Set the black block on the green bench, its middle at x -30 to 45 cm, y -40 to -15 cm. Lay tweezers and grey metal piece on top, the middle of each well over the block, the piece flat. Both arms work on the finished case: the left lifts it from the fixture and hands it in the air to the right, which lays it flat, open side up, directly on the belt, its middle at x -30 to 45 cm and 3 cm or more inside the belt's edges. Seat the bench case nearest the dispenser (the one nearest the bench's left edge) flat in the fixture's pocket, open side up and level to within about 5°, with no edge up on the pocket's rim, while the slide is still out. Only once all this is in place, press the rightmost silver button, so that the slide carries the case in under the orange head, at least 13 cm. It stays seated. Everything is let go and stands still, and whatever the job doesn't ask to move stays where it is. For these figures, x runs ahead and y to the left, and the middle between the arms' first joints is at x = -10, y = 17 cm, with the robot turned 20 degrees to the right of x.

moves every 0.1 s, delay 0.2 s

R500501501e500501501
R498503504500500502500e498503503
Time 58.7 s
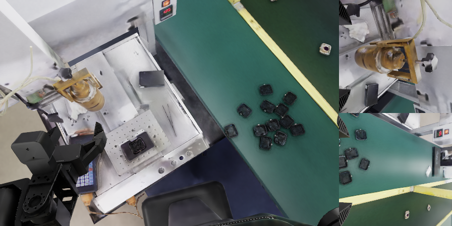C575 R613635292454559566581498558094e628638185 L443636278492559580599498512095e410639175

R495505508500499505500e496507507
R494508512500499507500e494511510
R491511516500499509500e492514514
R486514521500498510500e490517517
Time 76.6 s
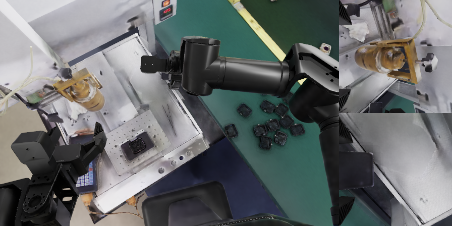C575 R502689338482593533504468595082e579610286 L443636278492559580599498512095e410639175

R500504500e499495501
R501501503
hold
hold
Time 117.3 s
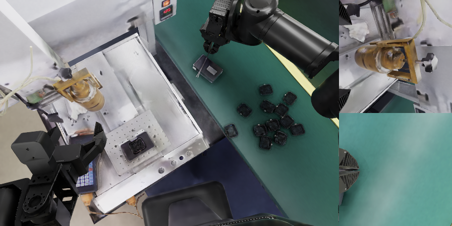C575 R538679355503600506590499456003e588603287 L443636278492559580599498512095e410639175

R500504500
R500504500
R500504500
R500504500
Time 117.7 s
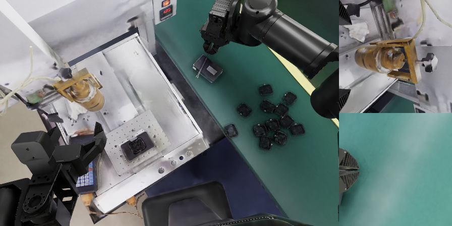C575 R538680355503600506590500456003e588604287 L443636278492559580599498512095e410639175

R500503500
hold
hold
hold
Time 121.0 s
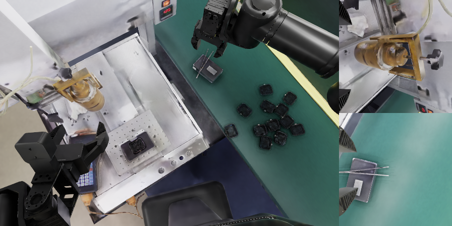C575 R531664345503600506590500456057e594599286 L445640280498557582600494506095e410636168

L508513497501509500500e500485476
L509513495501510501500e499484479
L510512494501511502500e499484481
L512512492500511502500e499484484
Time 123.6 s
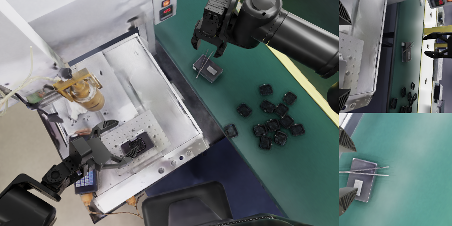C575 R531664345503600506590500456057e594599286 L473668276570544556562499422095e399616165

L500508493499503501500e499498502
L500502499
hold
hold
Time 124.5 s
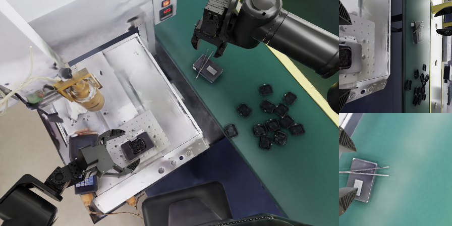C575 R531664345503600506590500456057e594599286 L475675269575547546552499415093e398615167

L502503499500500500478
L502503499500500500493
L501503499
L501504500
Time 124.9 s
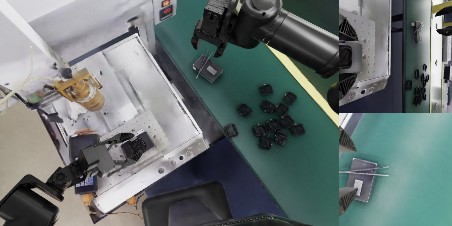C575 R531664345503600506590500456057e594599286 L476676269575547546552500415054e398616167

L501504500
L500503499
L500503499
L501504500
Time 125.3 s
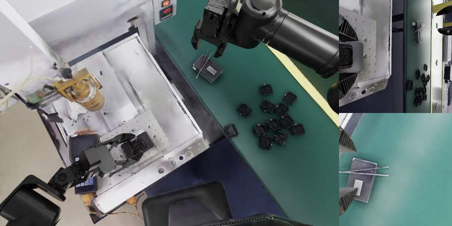C575 R531664345503600506590500456057e594599286 L476677269575547546552500415053e399617166

L501504500
L500503500
L500503499
L500503499
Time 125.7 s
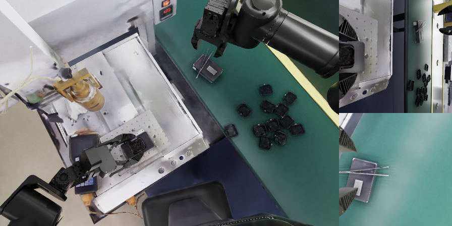C575 R531664345503600506590500456057e594599286 L476679269575547546552500415053e399618166

L500503500
L500503500
L500503500
L501503500
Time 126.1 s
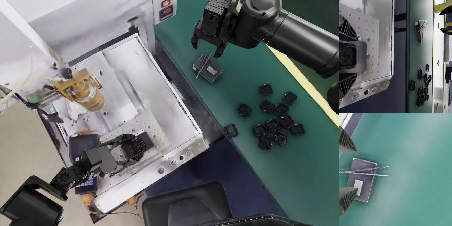C575 R531664345503600506590500456057e594599286 L476680269575547546552499415053e400619166

L500504500
L500500500
hold
hold
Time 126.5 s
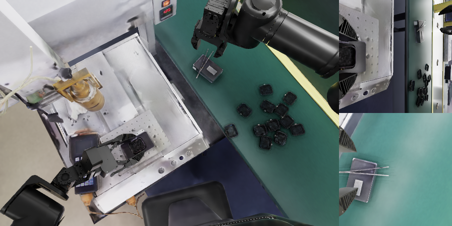C575 R531664345503600506590500456057e594599286 L476680269576546546552500415053e400620166

hold
hold
L500500500500500499473
L501500500500500499473
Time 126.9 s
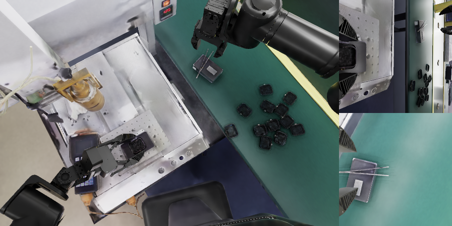C575 R531664345503600506590500456057e594599286 L476680269575547546552500415053e400620166

L500501500500500500479
L499502500500500501489
L500502500500500500489
L500502500500500500489
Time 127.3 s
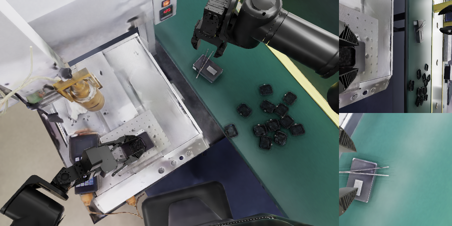C575 R531664345503600506590500456057e594599286 L477680269576546546552499415037e400620166

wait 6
L499498499
L499495499
L500489500
L502482500
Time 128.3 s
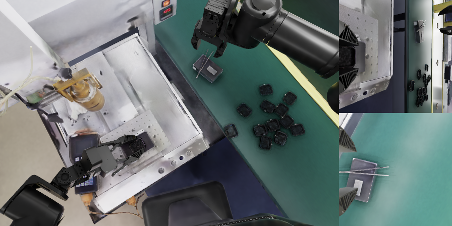C575 R531664345503600506590500456057e594599286 L476680269575547546552500415038e400620166

L511476511503498504490
L520473522505497507490
L529463531507497509490
L532460536508495511490
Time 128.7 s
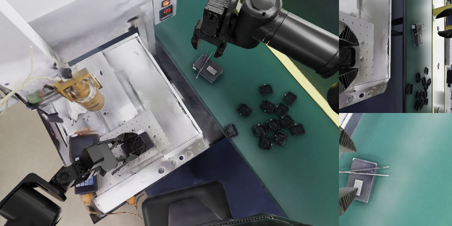C575 R531664345503600506590500456057e594599286 L478674272572550549555503416037e399618169

L532458534509496509490
L530461530508498508490
L517476518505499505490
L509486506503501500490
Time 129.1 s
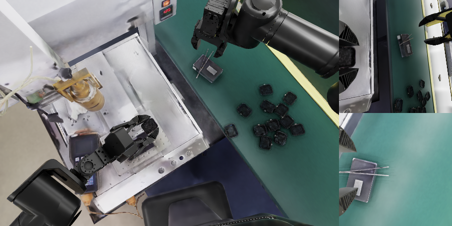C575 R531664345503600506590500456057e594599286 L489662285560555558560518422037e403630180

L503497501
L503498500
L502497500
L502498500
L502498500
hold
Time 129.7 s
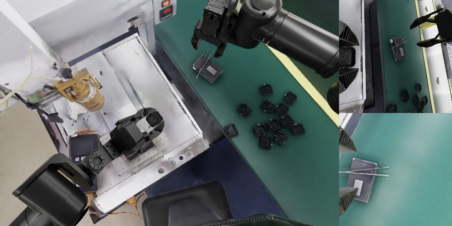C575 R531664345503600506590500456057e594599286 L492658288558555560560522423038e405635187

hold
R493497496501497501500e500499500
R473489483503487503500e498495501
R449478463505474505500e494490502
R434469441506464506500e491486503
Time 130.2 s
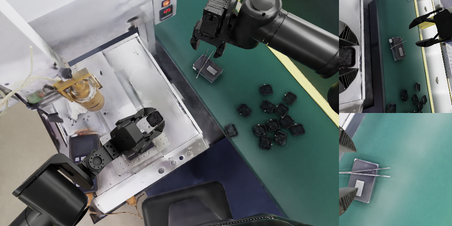C575 R529663344502600507592501460057e594598287 L492658288558554560560522423038e405635187

R432466422507457506500e489483503
R442469409507454505500e489482503
R458475403506455504500e490482502
R476482410505461502500e492484501
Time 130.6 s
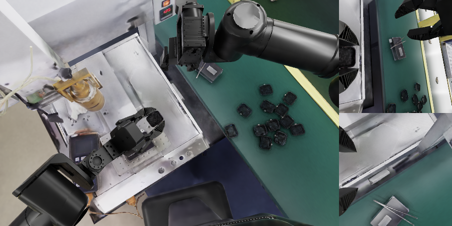C575 R503651319488598514599510512057e591593288 L492657288559554560559522423038e405635187

R490488427504469501500e494487501
R497494454503480501500e496492500
R500499482501492500500e498497500
R500501496
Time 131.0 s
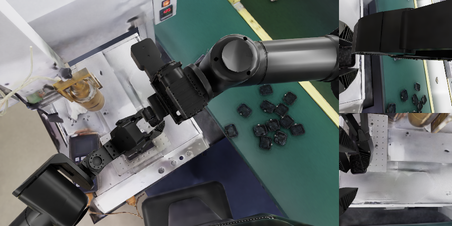C575 R493644287479597512580511559057e589587288 L492657288559554560559522423038e405635187

hold
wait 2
R499505499
R498509499
R497511498
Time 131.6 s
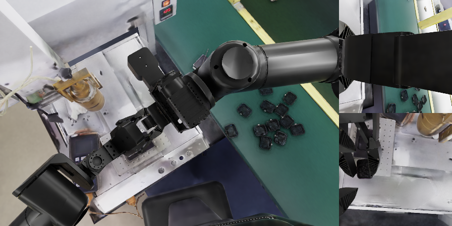C575 R493644284478597511578510562057e588587288 L492657288559554560559522423038e405635187

R497511498e497491500
R497511500e498489500
R499510503
R498511502
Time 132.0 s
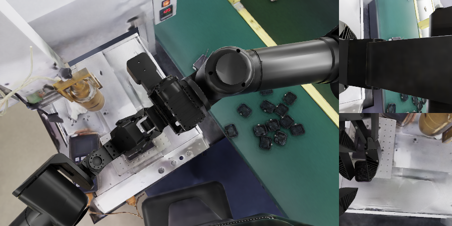C575 R491649283478597511577511562057e587587288 L492657288559554560559522423038e405635187

R498511501
R498508500
R498507500e498497500
R498507500e498496500
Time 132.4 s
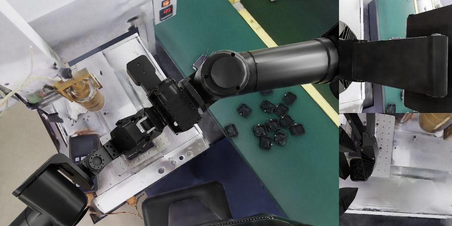C575 R491652284478597512577510562057e587586288 L492657288559554560559522423038e405635187

R499506502
R499506501
R498507501
R498507500
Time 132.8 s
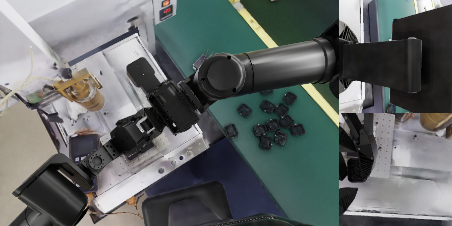C575 R490655284478597511577510562057e586586288 L492657288559554560559522423038e405635187

R499506500
R499505500
R499505500
R498505500
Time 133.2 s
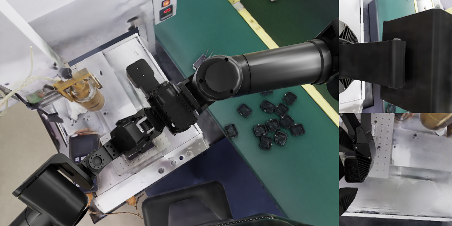C575 R490657285478597511577510562057e585587289 L492657288559554560559522423038e405635187

R498505500
R499504500
R499504500
R499503500
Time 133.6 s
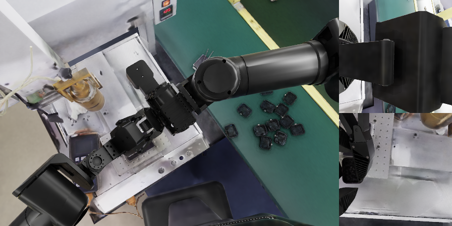C575 R489658285478597511577510562057e585587289 L492657288559554560559522423038e405635187

R499503500
R499503500
R499504500
R499504500
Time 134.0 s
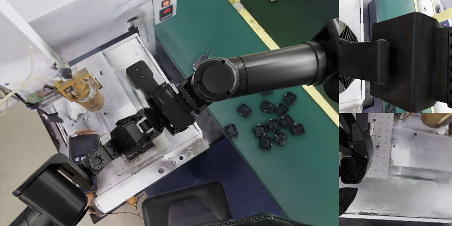C575 R489659285478597511577510562057e584588289 L492657288559554560559522423038e405635187

R499504500
R499504500
R499504500
R499504500
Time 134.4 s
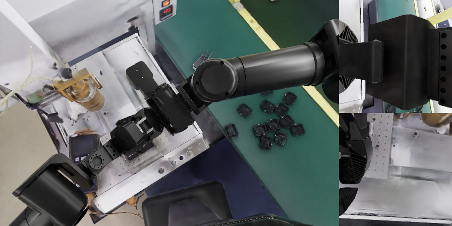C575 R489660285478597511577510562057e584588289 L492657288559554560559522423038e405635187

R499502500
hold
hold
hold
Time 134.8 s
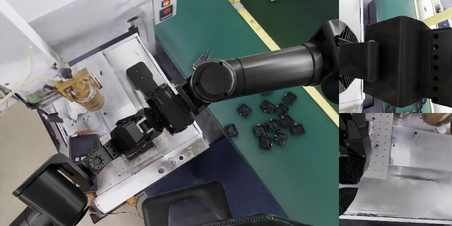C575 R489661285478597511578510562057e584589289 L492657288559554560559522423038e405635187

R500501500500500500476
R500501500500500500476
R500501500500500500482
R500500499500500500489
R500500499500500500489
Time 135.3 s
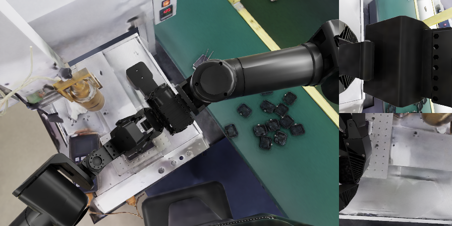C575 R489661285478597511578510562046e584589289 L492658288559554560559522423038e405635187

R500501499500500500489
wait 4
L500499500501500500523
L500499500501500500523
L499501500500500501518
L497503501499500501507
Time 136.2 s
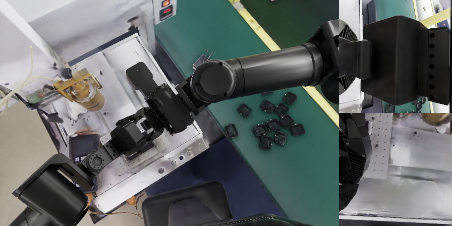C575 R489661285478597511578510562046e584589289 L493657287559554560559522422047e405635187

L498501500
L499501500
hold
hold
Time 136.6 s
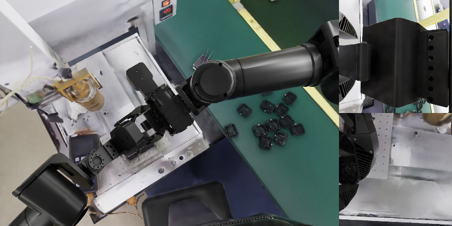C575 R489661285478597511578510562046e584589289 L492657288559554560559522422059e405634187

L492494494
L483487489
L471476482
L462470476
L458468475
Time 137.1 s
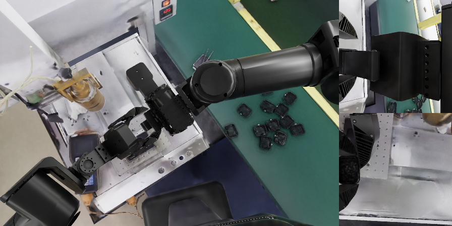C575 R489661285478597511578510562046e584589289 L487653284559554560559521422059e402629182

L458469473
L455467471e525512448
L452466473501497501500
L454467475501497501500
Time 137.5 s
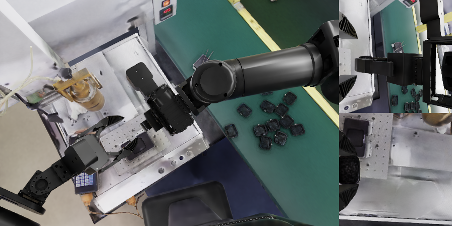C575 R489661285478597511578510562046e584589289 L475642276560554558558521421059e399618166

L456467476
L464473482
L472480487
L486490493
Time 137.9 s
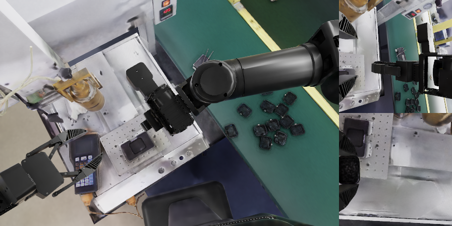C575 R489661285478597511578510562046e584589289 L455627264559554559558521422059e409624150

L494496499
hold
hold
hold
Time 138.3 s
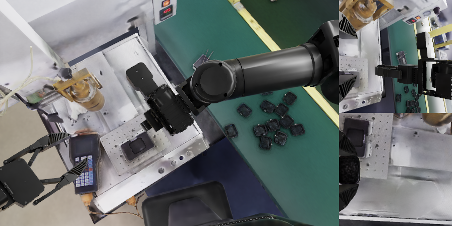C575 R489661285478597511578510562046e585589289 L450624261558554560559522423059e411624148

R504501508500502500490e504500500
R519507529499508498490e514499499
R541513558498517496490e528498497
R566518582497526494490e541497494
R592521594496532494490e550497489
R619522595495537494490e557498483
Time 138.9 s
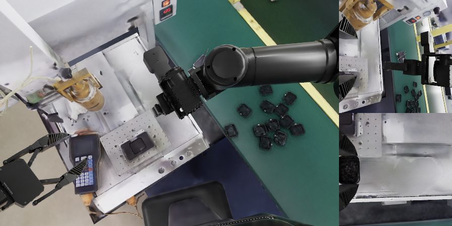C575 R501665300484598512587508549046e593589287 L449624261558554560559522423059e411624148

R644522586495540495490e561499476
R592513547497525497490e537499484
R601511534497526498490e536500480
R638513528496534500490e547501469
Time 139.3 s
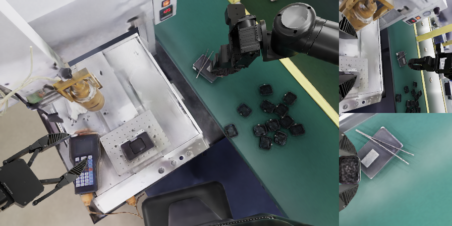C575 R550674332497600510600503502046e614588279 L449624261558554560559522423059e411624148

R612511522498527498490e536502475
R600510502497524499490e529503476
R623510489496529502490e535504467
R602510492498524499490e527504473
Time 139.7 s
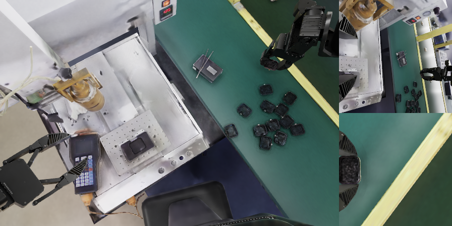C575 R593678339501600505594501466046e629588269 L449624261558554560559522423059e411624148

R579508483499520500490e520504476
R583507473499521502490e522504472
R594510466498523500490e522505470
R549505479499513501490e511503484
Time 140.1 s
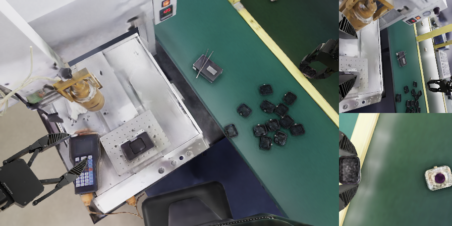C575 R632681332500600501577501437046e638590258 L449624261558554560559522423059e411624148

R517501494500505500490e504501494
R503500500
hold
hold
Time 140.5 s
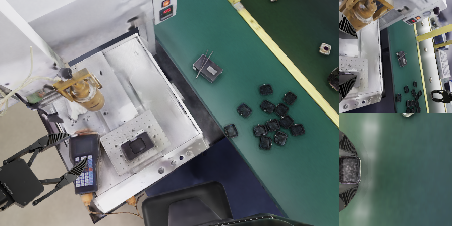C575 R651683324500600500566500425046e643591251 L449624261558554560559522423059e411624148

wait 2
R501501500
R501502500
R501503500
R500503500
R500503500
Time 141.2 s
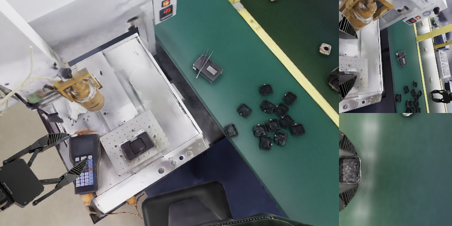C575 R651684323500600500566499425046e643591251 L449624261558554560559522423059e411624148

R500503500
R500503500
R500503500
R500503501
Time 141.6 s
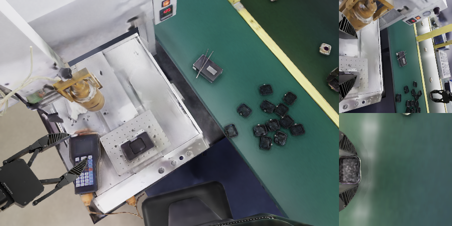C575 R651685323500600500566500425046e643591251 L449623261558554560559522423059e411624148

R500503501
R500503500
R501503500
R500503500
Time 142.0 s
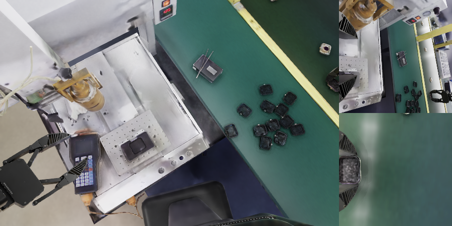C575 R651686324500600500566500425046e643592252 L449623261558554560559522423059e411624148

R500503500
R500504500
R500503500
R501503500
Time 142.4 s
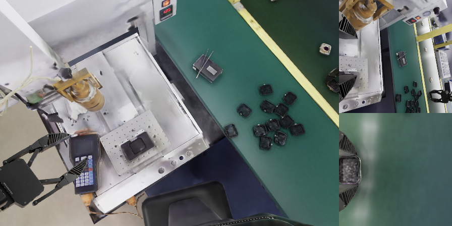C575 R651687323500600500566500425046e642592252 L449623261558554560559522423059e411624148

R500503501
R500503500
R500503500e500506499
R501504500e500506499
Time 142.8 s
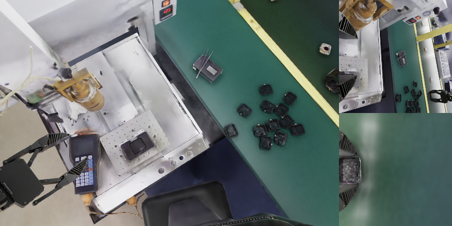C575 R651688323500600500566500425046e642592253 L449623261558554560559522423059e411624148

R501504500
R500500500
hold
R500499500
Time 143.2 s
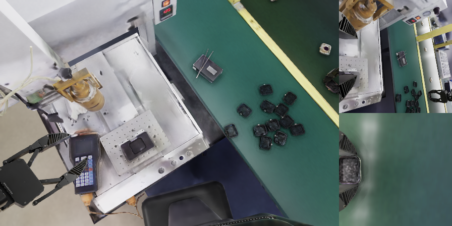C575 R651689324500600500566500425046e642593252 L449623261558554560559522423059e411624148

hold
hold
hold
hold
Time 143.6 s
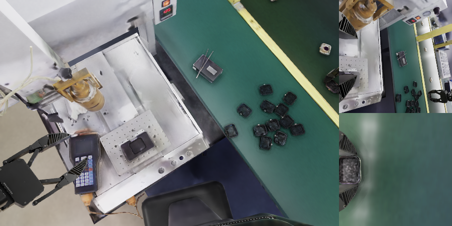C575 R651689323500600500566499425046e642593252 L449623261558554560559522423059e411624148

R499500500500500500519
R500500500500500500519
R500500500500500500515
R500500500500500500506
hold
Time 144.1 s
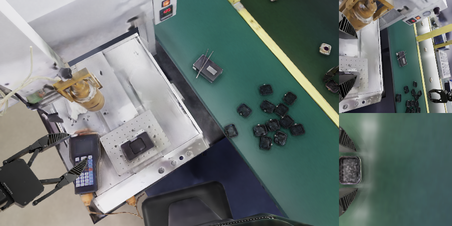C575 R651688324500600500566499425060e642593252 L449623261558554560559522423059e411624148

hold
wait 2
R500490500
R500480500
R483468495
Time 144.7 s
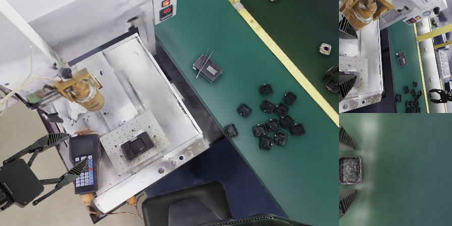C575 R651688323501600499566499425063e643593251 L449623261558554560559522423059e411624148

R467462488
R457459486501498502500
R457458486501498502500
R459458486
